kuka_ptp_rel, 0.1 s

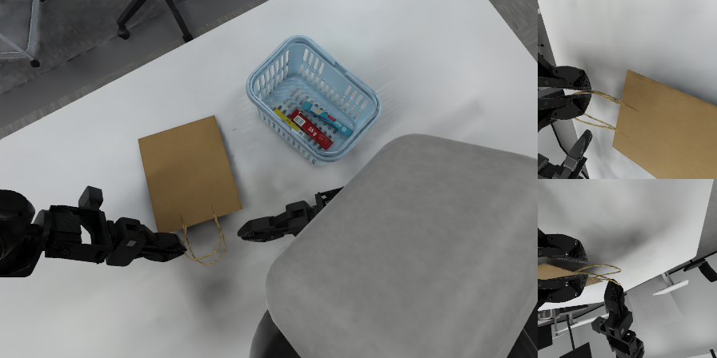R joints 26 -21 23 -115 67 -39 23, 192 103 78, 27 91 -32, 46 18 87, 18. L joints 69 133 19 -88 163 59 4, 233 243 77, -43 -48 -77, 29 -88 38, 3. Camera 161 56 845, 15 -8 -99, -49 -87 0

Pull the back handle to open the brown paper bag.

R: PTP_REL {A1 -0.05, A2 0.09, A3 0.09, A4 0.01, A5 0.05, A6 0.00, A7 0.05}
R: GRIP(16.7)
L: PTP_REL {A1 0.11, A2 0.67, A3 -0.20, A4 0.67, A5 1.03, A6 0.62, A7 0.38}
L: GRIP(0.0)
